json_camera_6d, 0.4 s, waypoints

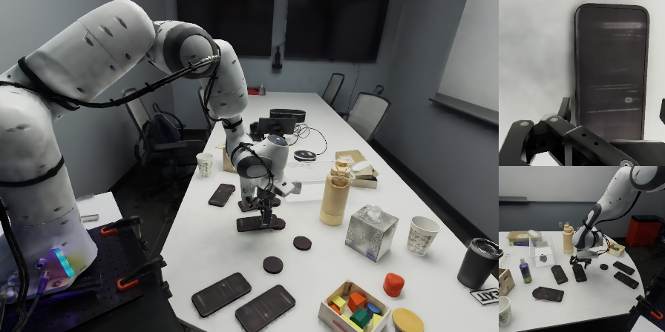R 46 201 1023, -13 82 55, -10 -56 82, 88. Camera 653, 3 -90 -43
{"arm": {"position": [0.046, 0.201, 1.023], "rotation": [-0.987, -0.048, -0.153, -0.100, -0.564, 0.820], "gripper": 0.088}}

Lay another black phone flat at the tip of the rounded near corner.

{"arm": {"position": [0.045, 0.214, 1.030], "rotation": [-0.987, -0.045, -0.153, -0.102, -0.565, 0.819], "gripper": 0.088}}
